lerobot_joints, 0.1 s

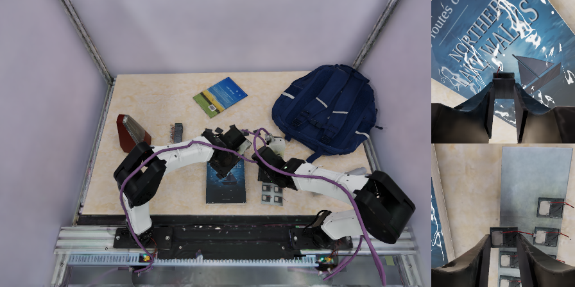R joints 46 77 38 -22 25 44, 228 -136 44, 57 3 -82, -5 -100 -7, 28. L joints -50 106 72 -40 -2 -5, 237 29 44, 19 -19 -96, -71 -71 0, 22. Camera -156 21 970, 49 3 -87, 1 -100 -3
{"right_j1.pos": 46.2, "right_j2.pos": 77.5, "right_j3.pos": 37.7, "right_j4.pos": -22.1, "right_j5.pos": 24.7, "right_j6.pos": 44.3, "right_grip.pos": 32, "left_j1.pos": -50.3, "left_j2.pos": 105.9, "left_j3.pos": 71.9, "left_j4.pos": -39.6, "left_j5.pos": -2.2, "left_j6.pos": -4.9, "left_grip.pos": 24}

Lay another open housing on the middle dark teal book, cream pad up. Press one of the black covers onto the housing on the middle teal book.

{"right_j1.pos": 46.2, "right_j2.pos": 77.5, "right_j3.pos": 37.7, "right_j4.pos": -22.1, "right_j5.pos": 24.7, "right_j6.pos": 44.3, "right_grip.pos": 19, "left_j1.pos": -50.2, "left_j2.pos": 108.2, "left_j3.pos": 72.3, "left_j4.pos": -39.7, "left_j5.pos": -2.2, "left_j6.pos": -5.2, "left_grip.pos": 12}
